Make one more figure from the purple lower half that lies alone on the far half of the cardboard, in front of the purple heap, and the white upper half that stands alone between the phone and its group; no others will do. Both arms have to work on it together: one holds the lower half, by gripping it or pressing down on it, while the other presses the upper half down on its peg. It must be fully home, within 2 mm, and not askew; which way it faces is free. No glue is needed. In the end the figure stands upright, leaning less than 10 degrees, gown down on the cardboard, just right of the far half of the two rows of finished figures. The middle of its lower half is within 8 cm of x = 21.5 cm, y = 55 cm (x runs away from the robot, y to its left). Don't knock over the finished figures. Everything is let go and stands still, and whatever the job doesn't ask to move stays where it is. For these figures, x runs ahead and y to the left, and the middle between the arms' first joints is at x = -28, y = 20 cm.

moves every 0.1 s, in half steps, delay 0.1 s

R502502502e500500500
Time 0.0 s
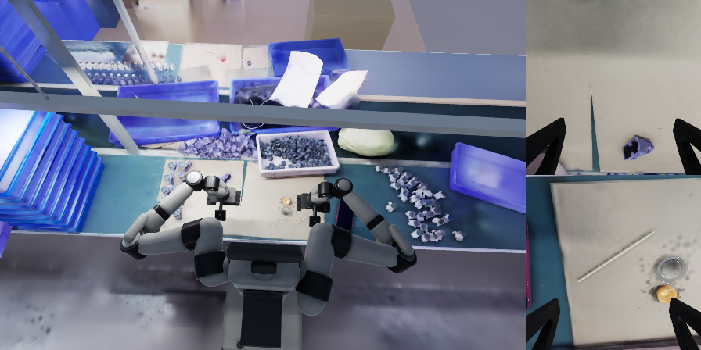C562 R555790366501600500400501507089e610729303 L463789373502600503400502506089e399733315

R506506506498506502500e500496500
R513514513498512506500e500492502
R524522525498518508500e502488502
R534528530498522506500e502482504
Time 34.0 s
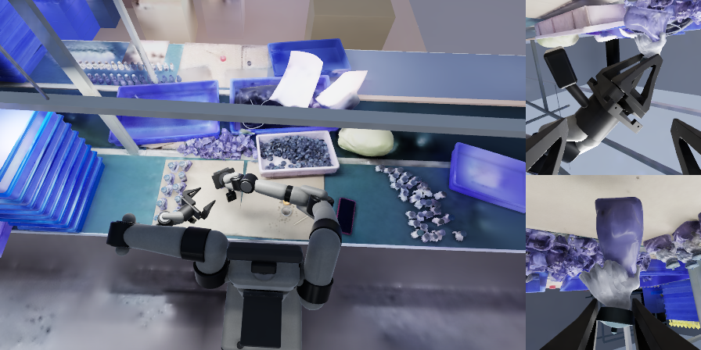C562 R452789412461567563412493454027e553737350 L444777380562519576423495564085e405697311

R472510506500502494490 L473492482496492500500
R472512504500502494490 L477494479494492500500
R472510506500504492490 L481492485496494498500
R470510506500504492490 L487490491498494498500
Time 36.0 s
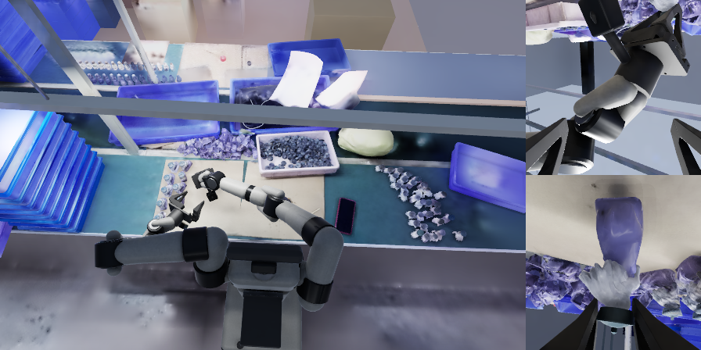C562 R434802417484577562408510463027e515732347 L433772375550523584414500551085e403691298

R488506499500498500490 L498500496
R488504499500500498490 L496500496
R488500499 L498500496
R486498495 L498500496
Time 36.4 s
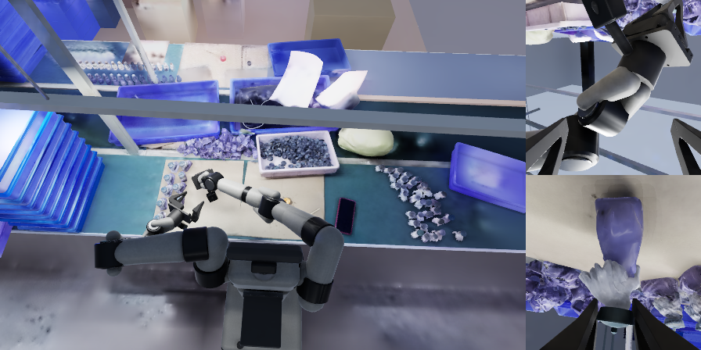C562 R434805417486577562408513464027e510731346 L432772374550523584414500551085e403691297

R490502497
R496508500
R494508500
R492504498
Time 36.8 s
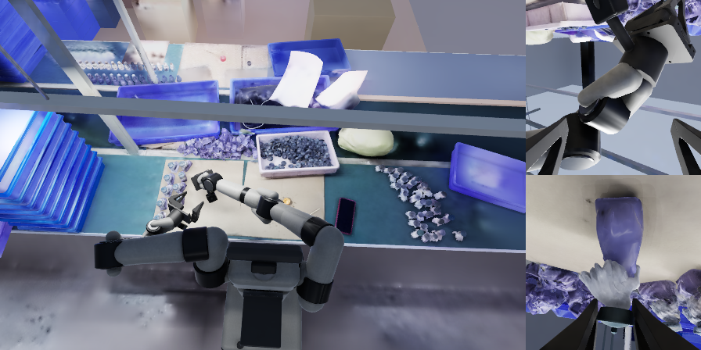C562 R433807417486578562408513463027e509731345 L432772374550523584414500551085e403691297

R490502497
R492504498
R492506498
R494508496
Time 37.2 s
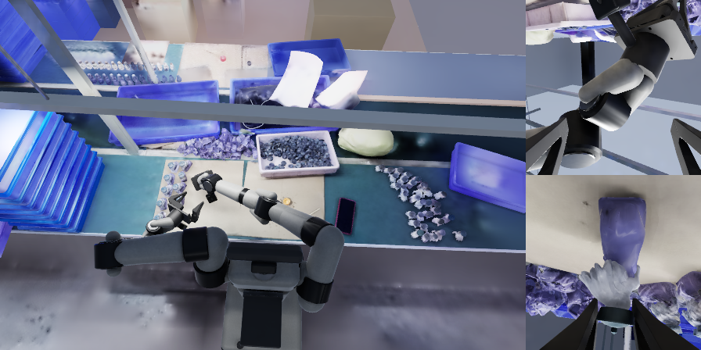C562 R433807418486577562408513463027e507730345 L432772374550523584414500551085e403691297

R496508494
R496506494
R498508494
R498508494
R498506494
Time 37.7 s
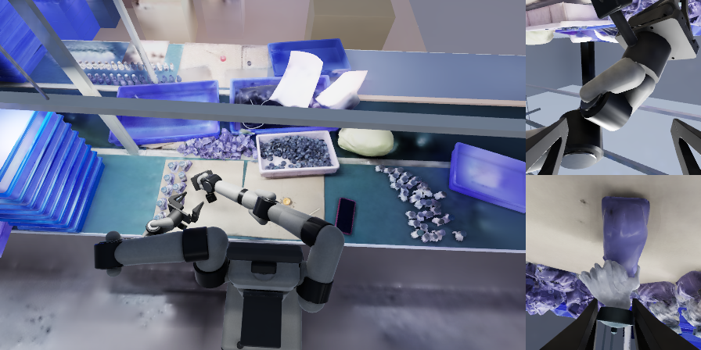C562 R432807418486577563408513463027e506730344 L432772374550523584414500551085e403691297

R498506496
R496504494
R498506494
R496504494
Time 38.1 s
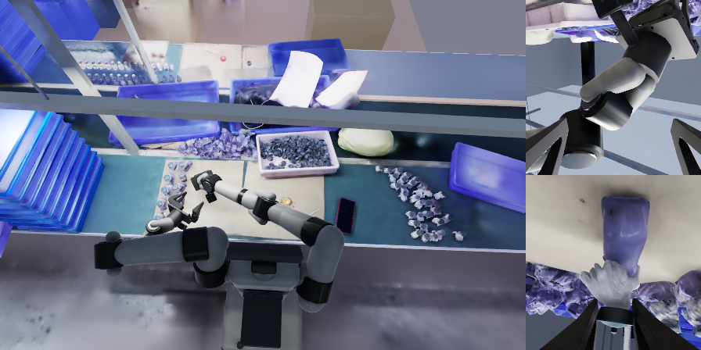C562 R432807418486576563408513463027e506730344 L432772374550523583414500551085e403691297

R498504496
R496504496
R500506496
R500506494e506508502
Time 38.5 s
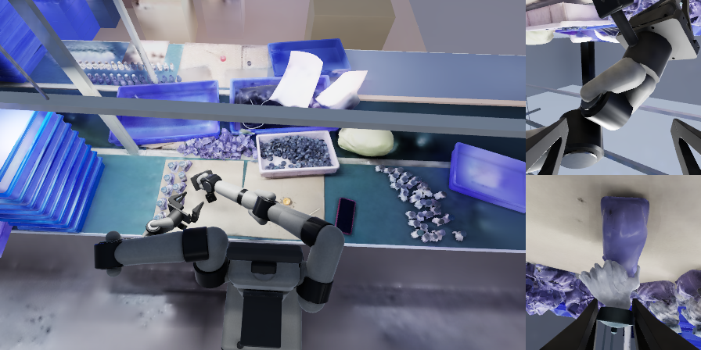C562 R432807418485576563408512463027e506730344 L432772374550523583414500551085e403691297

R500504496
R504506500
R504504500
R504504498
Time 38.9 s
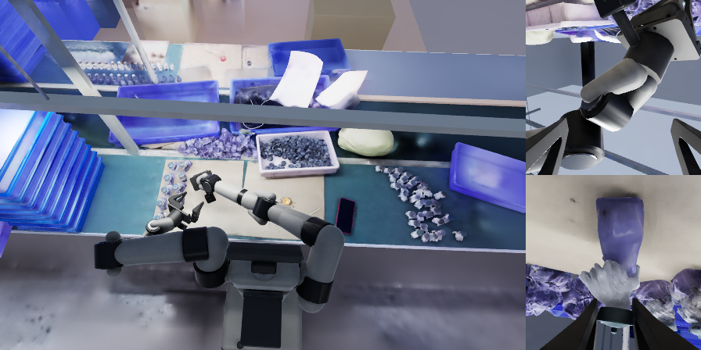C562 R431807417484577562408511463027e506730344 L432772374550523583414500551085e403691297

R506502500
R506502502
R506502502
R504502502
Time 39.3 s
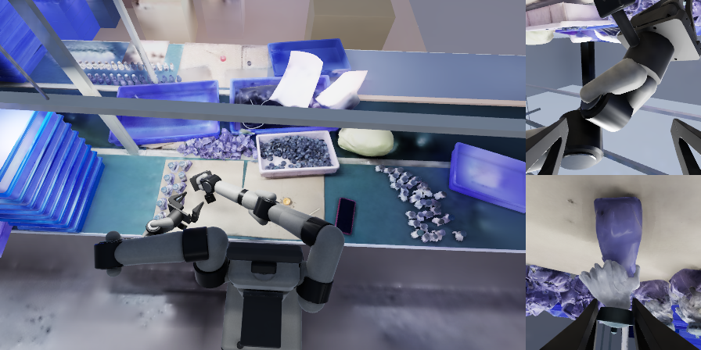C562 R431807417484577562408510462027e507731344 L432772374550523583414500551085e403691297

R504502502500500498531
R504502500500500498531
R500500502500500500525
R490488503502500504506
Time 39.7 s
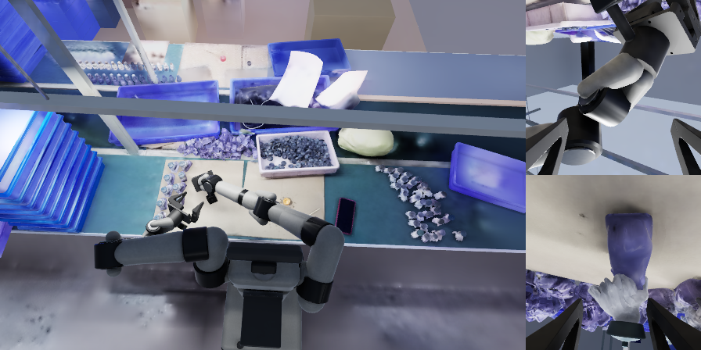C562 R433810417486578561408512463054e507731344 L432772374550523583414500551085e403691297

R488488503
R490488503
R498494504
R498486496
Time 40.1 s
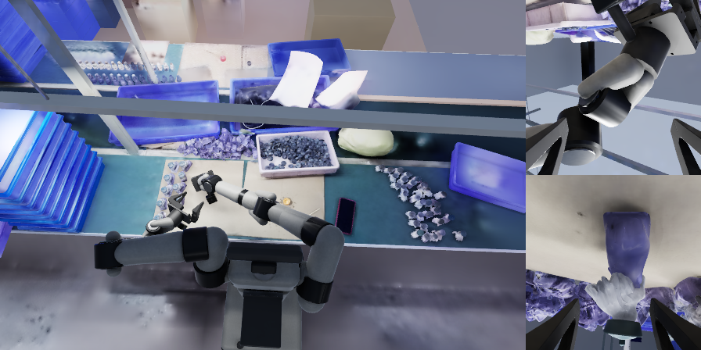C562 R432809417485578561408511463057e506731344 L432772374550523583414500551085e403691297

R499478488
R509476491
R520484495
R520488493
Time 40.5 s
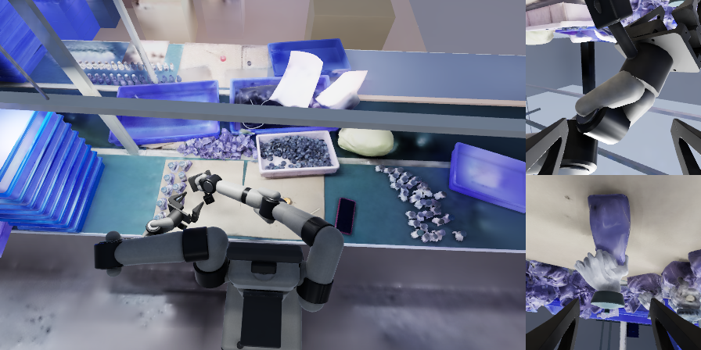C562 R430804414483577561408509462057e512732346 L432772374550523583414500551085e403691297

R513484489
R511482487e530518506
R513482487e528518506
R513486487
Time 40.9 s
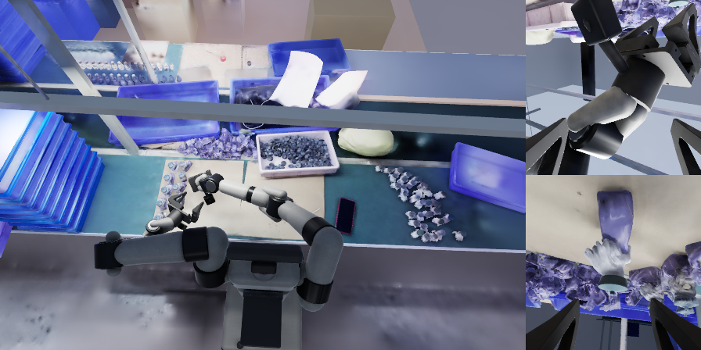C562 R432799412483577562408510462057e518734348 L432772374550523583414500551085e403691297

R513490485
R509496491
R508500498
R508504500
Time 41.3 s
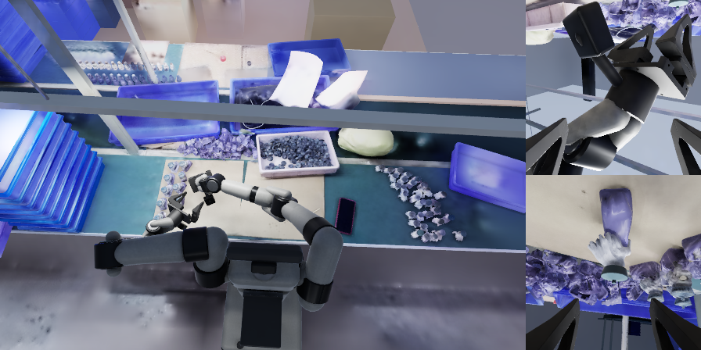C562 R432796410483577562408510463057e521735349 L432772374550523583414500551085e403691297

R506504498
R504504498
R504504498
R504502500
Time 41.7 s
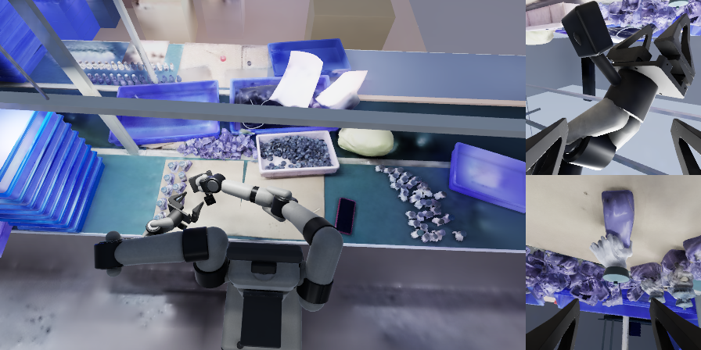C562 R433797410484577562408510463057e522735349 L432772374550523583414500551085e403691297

hold
hold
hold
hold
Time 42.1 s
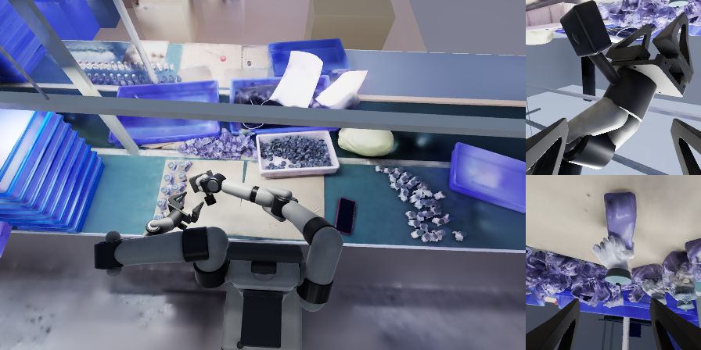C562 R433797410484577562408511463057e522735349 L432772374550523583414500551085e403691297

hold
hold
hold
hold
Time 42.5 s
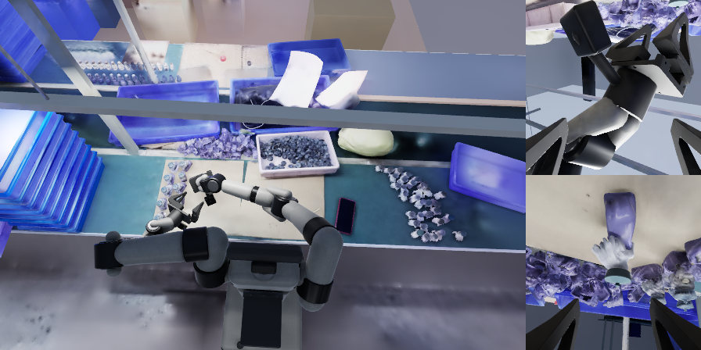C562 R433797410484577562408511463057e522735349 L432772374550523583414500551085e403691297

hold
hold
hold
hold
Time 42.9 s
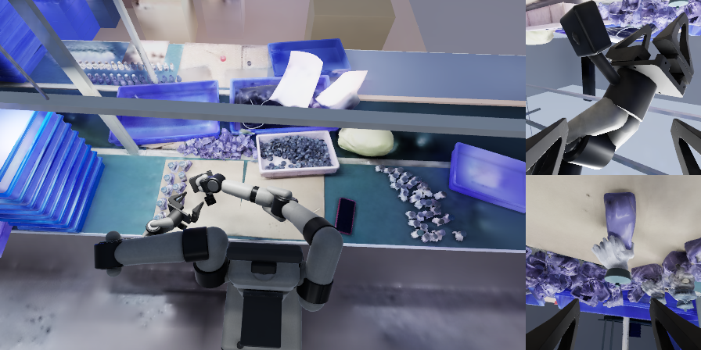C562 R433797410484577562408511463057e522735349 L432772374550523583414500551085e403691297

hold
hold
hold
hold
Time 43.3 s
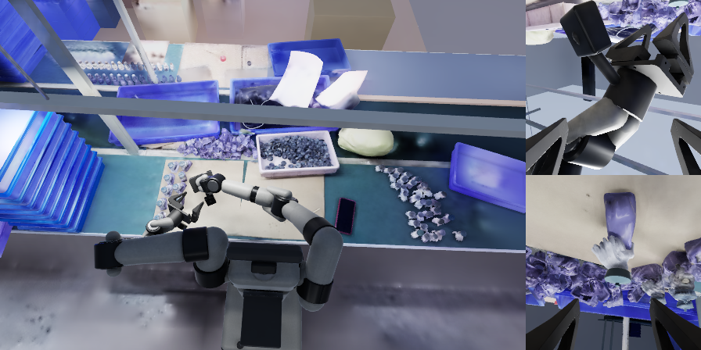C562 R433797410484577562408511463057e522735349 L432772374550523583414500551085e403691297

done
